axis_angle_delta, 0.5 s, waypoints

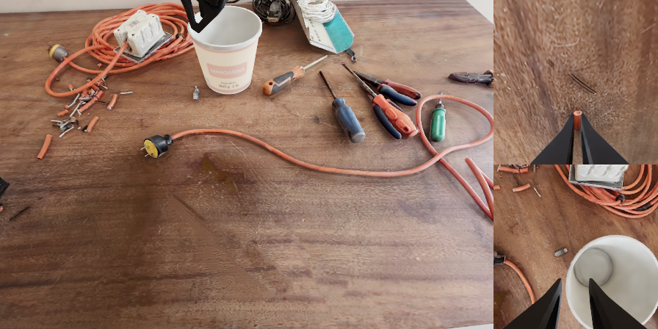R 590 95 154, 25 35 -90, 91 -41 9, 28. L 332 420 13, 1 0 -100, -100 7 -1, 7. Base. Camera 219 26 340, 50 -1 -87, 0 -100 0

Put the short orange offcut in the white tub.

right position: 0.1 -0.1 0.0; rotation: 0.41 -0.89 0.21 0.8; gripper: 3.0
left position: -1.0 -0.6 1.8; rotation: -0.17 0.94 -0.31 3.3; gripper: 0.0
